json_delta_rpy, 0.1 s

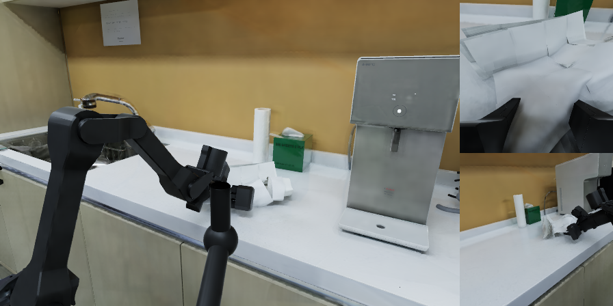R 515 -4 16, 86 19 -47, 22 -98 1, 45. Camera -128 -426 381, 81 51 -29, 54 -84 0

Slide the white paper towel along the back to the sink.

{"arm": {"position": {"x": 1.9, "y": 5.7, "z": 0.3}, "rotation": {"roll": 0.2, "pitch": -0.2, "yaw": 0.4}, "grip": 0.53}}
